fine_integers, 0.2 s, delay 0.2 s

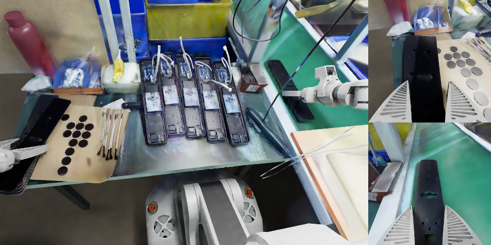R 581 -418 22, 67 -2 -74, -3 -100 -1, 72. L 461 608 21, 63 -24 -74, -36 -93 0, 90. Camera 35 212 706, 54 -16 -82, -17 -98 7
58053,-41831,2177,29267,-466,11261,7238,46062,60831,2103,27706,-5143,10651,9013

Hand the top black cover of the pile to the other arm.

58070,-41971,2205,29310,-448,11115,8887,46156,60984,2122,27706,-5129,10660,4866
